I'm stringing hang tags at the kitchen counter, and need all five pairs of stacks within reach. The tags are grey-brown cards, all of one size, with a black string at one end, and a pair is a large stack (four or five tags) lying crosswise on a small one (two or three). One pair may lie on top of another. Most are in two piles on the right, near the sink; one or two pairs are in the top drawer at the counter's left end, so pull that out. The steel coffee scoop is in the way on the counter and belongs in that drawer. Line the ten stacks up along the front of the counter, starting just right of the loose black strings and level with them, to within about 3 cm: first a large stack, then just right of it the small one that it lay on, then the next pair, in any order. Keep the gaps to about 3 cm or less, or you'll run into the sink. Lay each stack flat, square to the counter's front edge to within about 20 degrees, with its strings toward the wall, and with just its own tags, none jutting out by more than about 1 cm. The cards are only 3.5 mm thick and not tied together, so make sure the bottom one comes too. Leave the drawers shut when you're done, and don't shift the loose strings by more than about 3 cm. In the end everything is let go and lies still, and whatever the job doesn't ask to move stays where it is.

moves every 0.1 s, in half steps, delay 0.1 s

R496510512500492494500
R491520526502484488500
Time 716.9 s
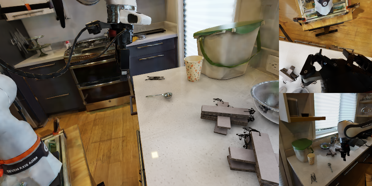C530 R474554371478597490473503596088e381457332

R483536545501470478491
R476546555499462470491
R470548559497456466488
R466548559495452464495
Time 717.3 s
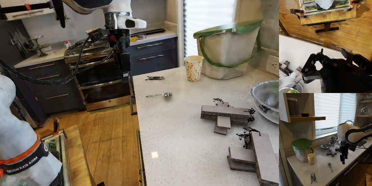C530 R473560378488599489462506592079e380457332

R468548557495452464491
R470548555493452464495
R472548553491452464491
R472546555489454464494
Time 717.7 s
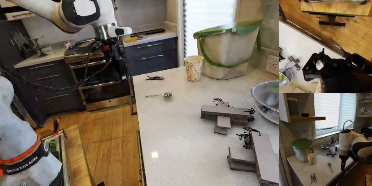C530 R469568389507599485442516580069e375457331

R474546557487456464490
R474546559485456464495
R476548561483458467491
R476552565481458467495
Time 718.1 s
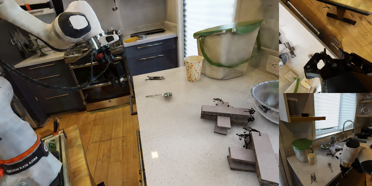C530 R464576399531593482428535560057e373458334

R478554569479460469490
R480556571479460471494
R484556573477462473490
R486556574475464473495
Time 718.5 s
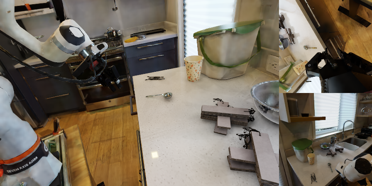C530 R459584408550584480425554538046e377458341

R492556578473466473492
R496558576471470473500
R504542560479480483500
R516546552482484487500
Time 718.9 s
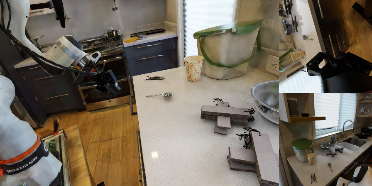C530 R456591416564574479428567518037e386458349

R527544541482488489500
R531542533482488487500
R525542531484490489500
R517530527490494492500
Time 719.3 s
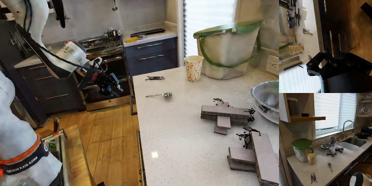C530 R458597420570568478431572505038e400461357

R515524524492496492500
R517516519492496492500
R518512515492496492500
R518512513494496492500
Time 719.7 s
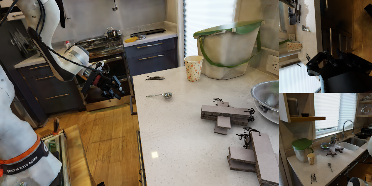C530 R459601423572565477433574498038e408465362

R520514513494496492500
R520514513494496492500
R518510511494498492500
R514506510498500494500
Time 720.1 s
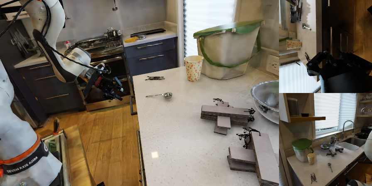C530 R461603423574563477434575495038e411467364

R512502510
R510498508
R510494506
R510494506500500494500
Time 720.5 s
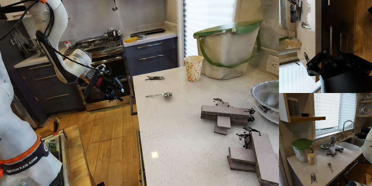C530 R461604424574563476434575494038e413468366

R508496506
R506498504
hold
hold
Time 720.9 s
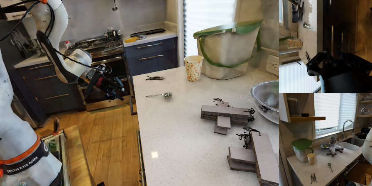C530 R462604425575561476436577494038e413469366

hold
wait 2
R508516494500500500495
R514532488500500500495
R514534488
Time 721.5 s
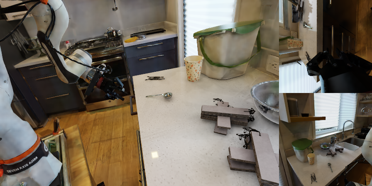C530 R463605424576561477436577494032e414469367

R516538486
R516534490
R516528494
R514522496
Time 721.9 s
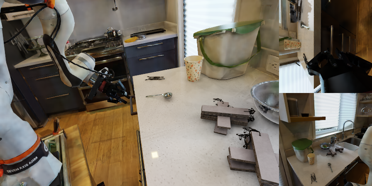C530 R466609422576561476436577494032e417471368

R514518496
R512516498
R514514498
R514514498
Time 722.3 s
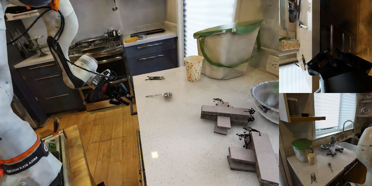C530 R468612421576561476436577493032e420473369

R512514498
R508510498
R502508498
R500504500
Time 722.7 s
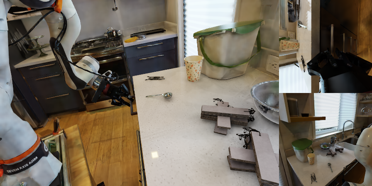C530 R470613421576560476437577493032e421474369

hold
hold
hold
R498502500500500502468
R498502500500500502468
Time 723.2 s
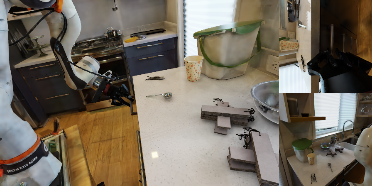C530 R470613421576560476437577493029e421474370

R498502500500500502471
R498502500500500502481
R496504500500500504487
R496504500500500504487
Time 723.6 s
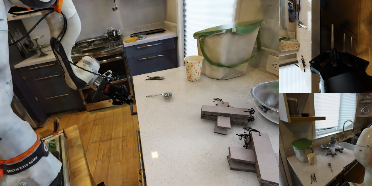C530 R470613421576560476437577494013e421474369

R496504500500500504487
R496504500
R472504497
R450506496
R420506492500500510490
R392506489500500516490
R386506490501498518490
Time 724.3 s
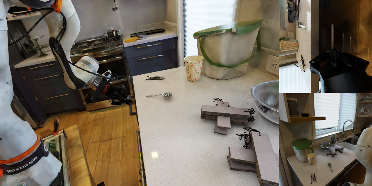C530 R466613421575562475435576494013e420473369

R378506488501498524490
R376506488501496526490
R384506490499496526490
R382506488499496528490
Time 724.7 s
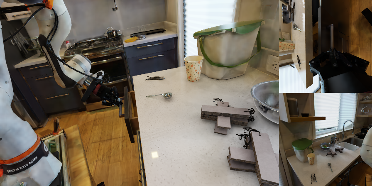C530 R452613419569568475428570494013e415470367

R380508488499496528490
R386508490501496528490
R384508490501494528490
R382508490501494530490
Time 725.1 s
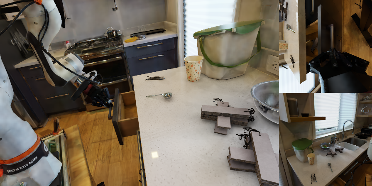C530 R438613418561575475421561494013e409467365

R388508489501496528490
R384508490501496530490
R382508490503496530490
R388508489503496528490
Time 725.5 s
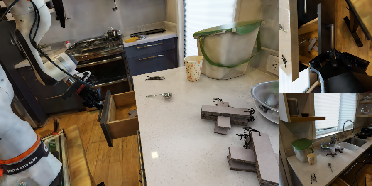C530 R426613417553581475415553493013e404464363

R390508489503496528490
R396508489503496526490
R406508491503496524490
R418508493503496520490
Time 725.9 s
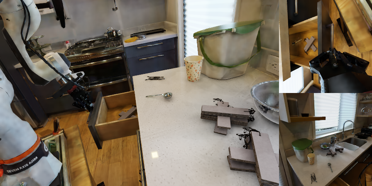C530 R411613416542587475410542492013e397462360

R438508494502496516490
R446508494502496514490
R452508495502496514490
R452508495502498512490
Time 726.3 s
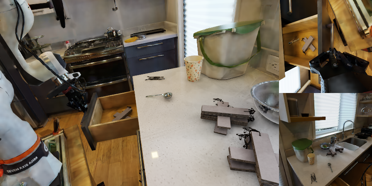C530 R406613415539589476408538492013e394461359

R454508495502498512490
R454508495502498512490
R454508495502498512490
R454508495502498512490
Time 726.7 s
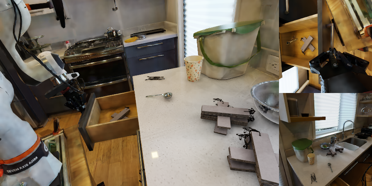C530 R403613415536590476407535492013e392461358

R460508495502498510490
R466508495502498508490
R472508497502498506490
R474508497502498506490
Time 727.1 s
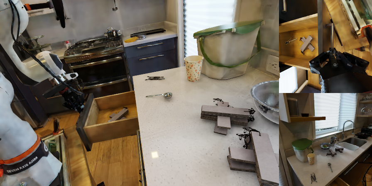C530 R401613415534591476406533492013e391460357

R474508497502498506490
R474508497502498506490
R474508497502498506490
R474508497502498506490
R474508497502498506490
R474508497502498506490
R474508497502498506490
R474508497502498506490
R474508497502498506490
R474508497502498506490
R484504498502498506521
R494500498502498506521
R494500498502498506521
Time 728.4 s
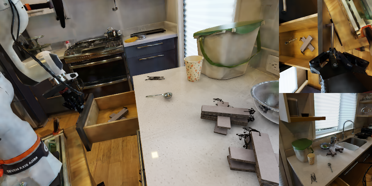C530 R400613415533592477406532492015e391460357

R498498494500498502519
R506496488496498498509
R507496484
R498468490
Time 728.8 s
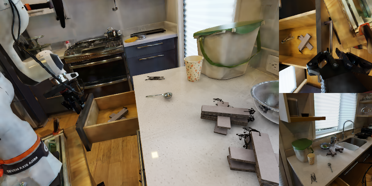C530 R399614416531593478405530492035e390460357

R488440498
R492398506500504494500
R502364512506508488500
R538370499512518486500
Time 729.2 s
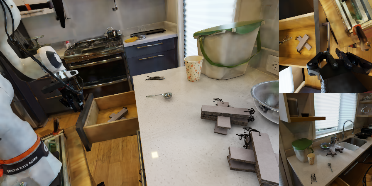C530 R396609417524594476403524495035e382459352

R568388484516526486500
R571422472514526490500
R577444458512530496504
R577454452512536500500
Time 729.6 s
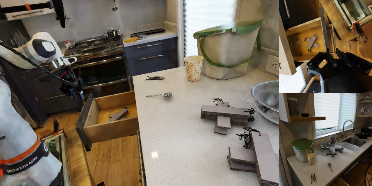C530 R405593419526595483405528511035e365460337

R561462456508530502500
R563460458510534504500
R563460460512536504500
R553464462508532504500
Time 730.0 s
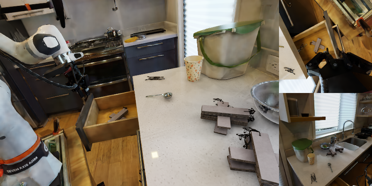C530 R415589416522596485407525528039e362460333

R561462460508534506500
R565462460508536508500
R553466462506532508500
R557466460506536508506
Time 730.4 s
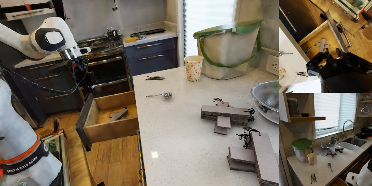C530 R427583413517598490414520548039e360461330

R559468460506538510506
R549472464504534508505
R555472466504538510500
R559474470504542510500
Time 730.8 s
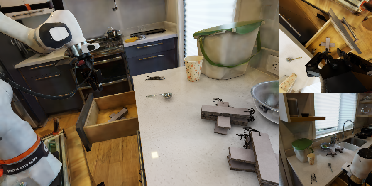C530 R438580409514599493423515562045e360461331

R549478474502536510500
R555484476502540510500
R559490478502544510500
R549494482500540510500
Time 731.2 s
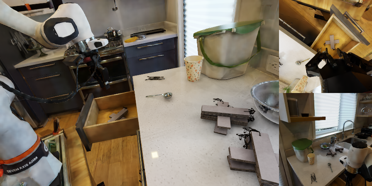C530 R448577405513599495436512576045e362460333

R560498484500542510505
R568500484500544510505
R560502486500538510500
R570502484500540510500
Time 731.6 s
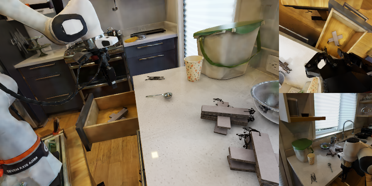C530 R459576402510599497452508587050e367459337

R576504484500542508500
R566504488498538508500
R572504488500540508500
R578506488500542508500
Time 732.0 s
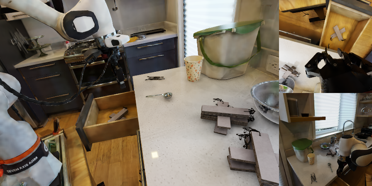C530 R469575400507600498469504595050e375458341

R568506488500538506500
R576506486500540508506
R580506486500542508506
R570506490498538508500
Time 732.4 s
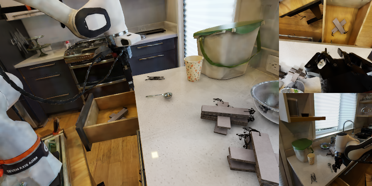C530 R481575397506600499488501599056e384457343

R576508488498540508500
R578508488498542508500
R566508488498538508500
R564508488498536510500
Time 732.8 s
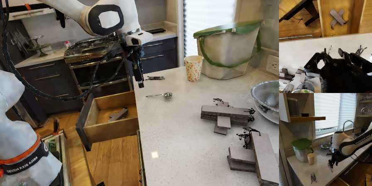C530 R493575395506600501507499600056e394458343

R556508488496534510500
R550506488496530510500
R540506491496526512500
R528506491494520512500
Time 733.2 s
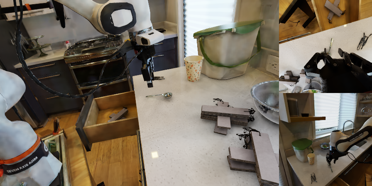C530 R502575393505600502521497598056e401459343

R520506491494518512504
R514506492492516510500
R510504492492514510500
R508504492492514510500
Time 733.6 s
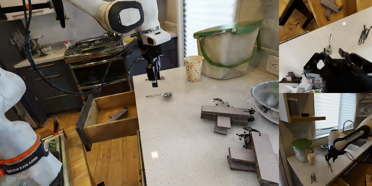C530 R507575393504600503528496596060e406460343

R508504492494512510500
R508506490494512510500
R504506490492510510500
R498506492492508510500
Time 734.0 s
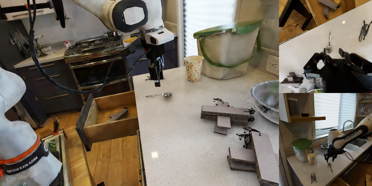C530 R509575392504600503532496595060e408460343

R492506494492506508500
R488506494492504508500
R486506494492504508500
R486506494492502508500
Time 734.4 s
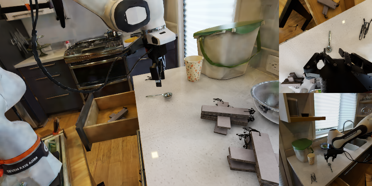C530 R510575392503600503534496594060e409461343

R488504496494502508500
R492504500496502506500
R496502502
hold
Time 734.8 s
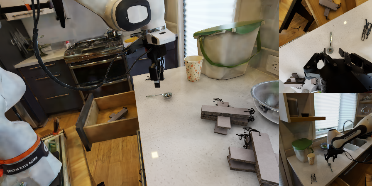C530 R508575391500600500535500593060e410461343

hold
hold
hold
hold
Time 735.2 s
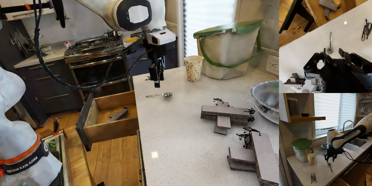C530 R509576392499600500536500593060e410461344

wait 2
R494514502500498500486
R490530502500498500486
R490548502500498498479
R490558502500500498489
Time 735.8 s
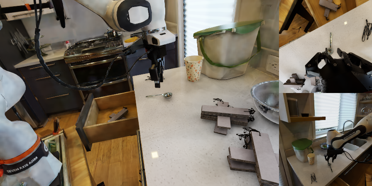C530 R508577392498600500535501594046e411461344

R494558502502500496491
R498550502
R500536502
R502528500
